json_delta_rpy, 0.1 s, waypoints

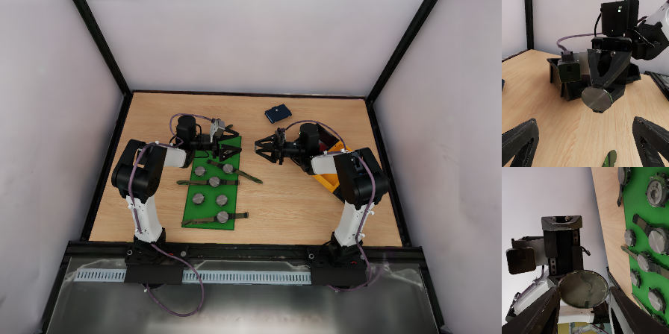R 351 -31 152, 14 98 -14, -20 -11 -97, 39. L 361 48 168, 12 -99 -10, -97 -14 18, 76. Camera -203 19 972, 50 -2 -87, 1 -100 3

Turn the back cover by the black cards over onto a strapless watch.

{"right": {"position": {"x": -3.8, "y": 15.2, "z": 48.8}, "rotation": {"roll": 6.1, "pitch": -11.4, "yaw": 7.8}, "grip": 0.35}, "left": {"position": {"x": -14.4, "y": -14.2, "z": 34.3}, "rotation": {"roll": -4.1, "pitch": -10.1, "yaw": -6.8}, "grip": 0.82}}
